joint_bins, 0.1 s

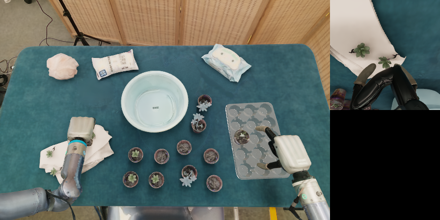R joints 12 -71 3 -100 -81 76 -7, 341 -325 156, 27 63 -72, 94 -1 34, 102, tips -24 72 137, -34 160 141, -29 81 87, -42 78 75, -55 82 61. L joints -49 -88 -13 -88 14 61 61, 453 265 45, -1 -25 -97, 100 -7 1, 38, tips 29 90 118, 49 124 135, 46 76 89, 53 76 66, 69 76 56. Camera 209 -26 859, 37 0 -93, -6 -100 -2

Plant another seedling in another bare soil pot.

128 128 128 128 128 128 128 255 128 128 128 128 128 128 128 128 128 128 128 128 128 128 128 128 127 128 130 129 128 127 114 128 128 128 128 128 128 128 128 128 128 128 128 128 128 128
